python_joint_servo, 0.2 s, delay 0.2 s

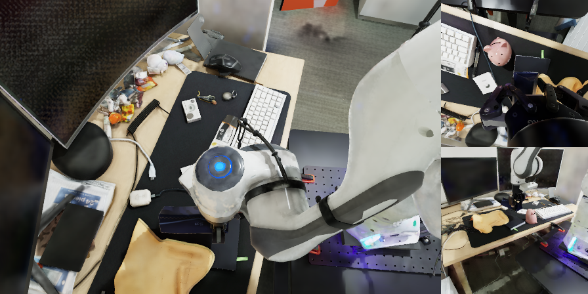R joints 2 -5 7 -154 -1 149 6, 409 63 122, 0 0 -100, -5 100 0, 65. Camera 396 226 839, 3 -46 -89, -100 -6 0
arm.servo_j([0.037, -0.082, 0.119, -2.685, -0.025, 2.609, 0.107])
arm.gripper.move(0.065)

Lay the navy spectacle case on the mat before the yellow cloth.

arm.servo_j([0.024, -0.087, 0.127, -2.683, -0.022, 2.602, 0.099])
arm.gripper.move(0.025)
